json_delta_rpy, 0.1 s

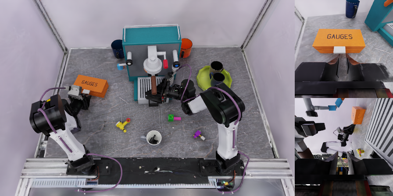R 316 30 140, 24 97 0, -1 0 -100, 32. L 367 362 42, 94 -25 -21, -25 -97 3, 17. Camera -162 11 952, 49 3 -87, 1 -100 -2

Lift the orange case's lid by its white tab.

{"right": {"grip": 0.39}, "left": {"position": {"x": 3.6, "y": -0.3, "z": 7.4}, "grip": 0.19}}
